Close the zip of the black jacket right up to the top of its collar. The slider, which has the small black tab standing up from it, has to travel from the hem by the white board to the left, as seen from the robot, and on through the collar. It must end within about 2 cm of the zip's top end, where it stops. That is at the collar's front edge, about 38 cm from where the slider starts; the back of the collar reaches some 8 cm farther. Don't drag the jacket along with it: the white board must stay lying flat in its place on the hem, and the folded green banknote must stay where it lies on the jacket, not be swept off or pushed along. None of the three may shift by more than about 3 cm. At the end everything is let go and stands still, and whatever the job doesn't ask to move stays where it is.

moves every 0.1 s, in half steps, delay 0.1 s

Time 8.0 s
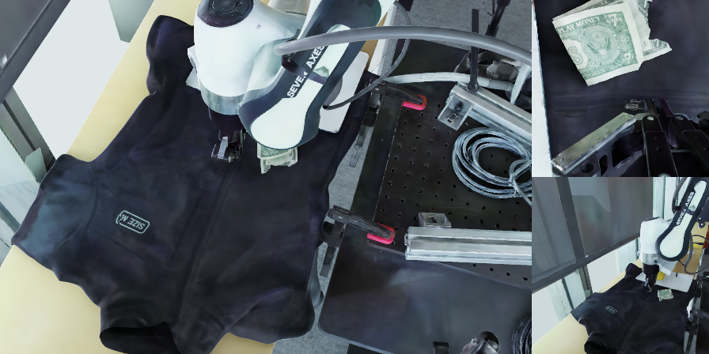C562 R488728380499600500469499405008e561575367

R467502410
R467506410
R465508410
R466510412
R466510412
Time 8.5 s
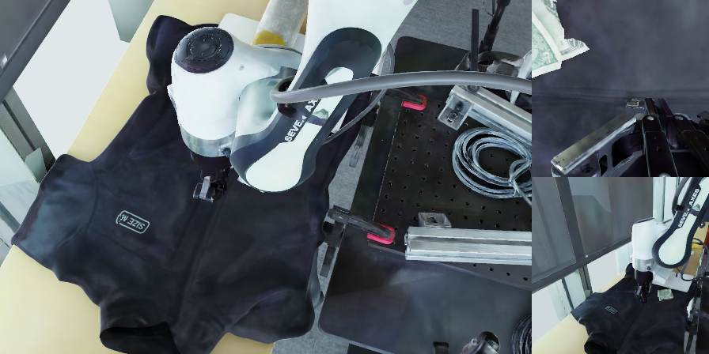C562 R482727362499600499469499405008e559576358

R466510412
R465510410503504497491
R465510410503504497491
R465510410503504497491
R464510413503504497491
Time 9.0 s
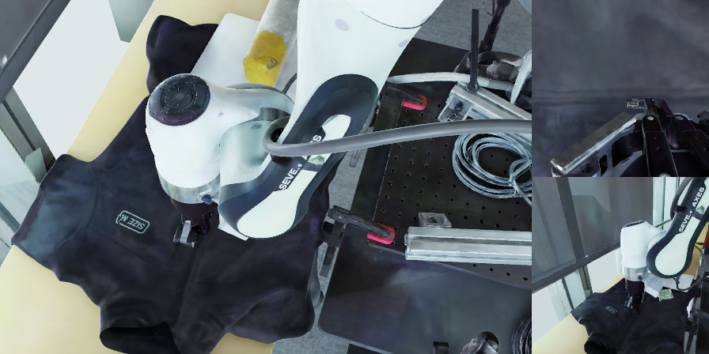C562 R475727344498600499470499405008e557578351

R465512415502504495491
R465512415502504495491
R465512415503504497491
R465514415503506497491
R467514416503506497491
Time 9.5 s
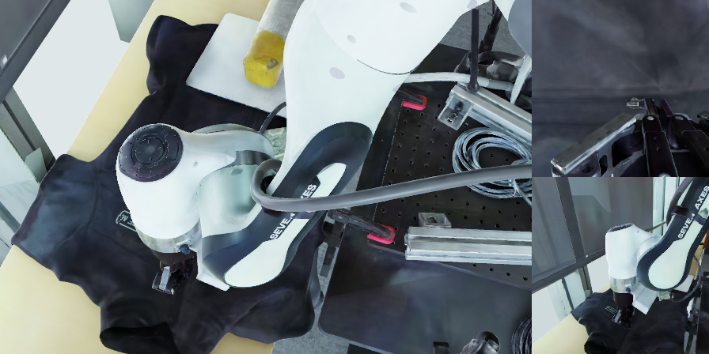C562 R470727327499600499470498405008e555582343

R470514424503506497491
R473514433503506497491
R478514446503506497491
R484514457503504497491
R489514470503504497491
